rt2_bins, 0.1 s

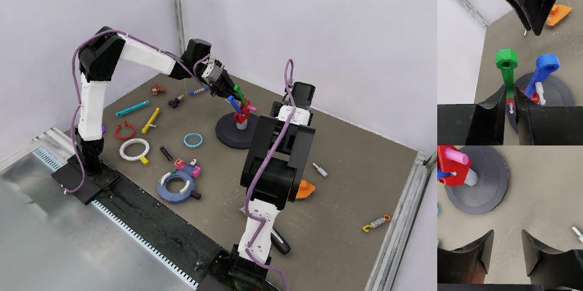R 407 -147 127, 56 44 -70, 44 -88 -19, 45. L 440 24 178, 12 -97 -19, -86 0 -51, 11. Camera -230 -399 776, 54 42 -73, 60 -80 -1

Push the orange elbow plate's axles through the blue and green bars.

0 125 122 127 126 132 114 123 128 128 128 128 128 128 255
